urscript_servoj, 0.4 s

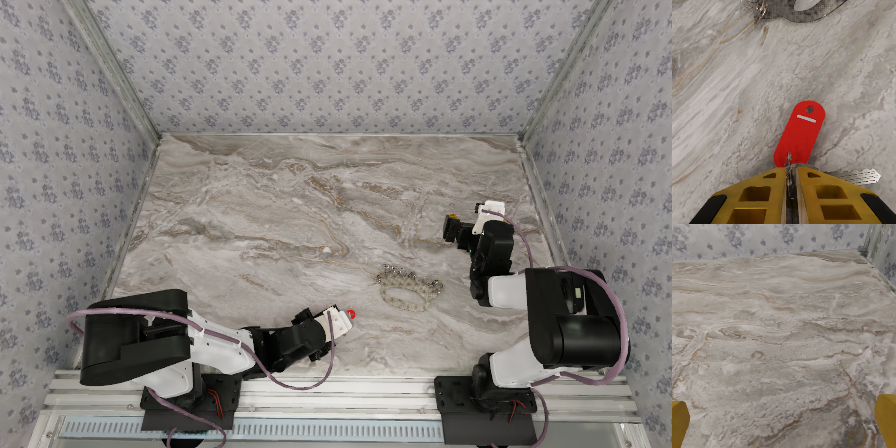R joints -2 89 20 46 6 2, 382 -330 89, 92 -12 -38, -13 -99 1, 93. L joints -76 90 18 31 -24 1, 152 12 22, 58 -55 -60, -80 -52 -30, 3. Camera -118 -2 871, 53 1 -85, 1 -100 0
servoj([-0.0269, 1.5485, 0.3549, 0.7987, 0.0994, 0.0435]) # right
rq_move(0) # right
servoj([-1.3288, 1.5759, 0.3155, 0.5359, -0.4238, 0.0242]) # left
rq_move(246) # left

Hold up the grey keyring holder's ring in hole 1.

servoj([-0.0016, 1.2986, 0.4986, 0.1489, 0.0669, 0.0035]) # right
rq_move(216) # right
servoj([-1.3038, 1.2656, 0.3927, 0.1583, -0.4055, 0.0424]) # left
rq_move(255) # left
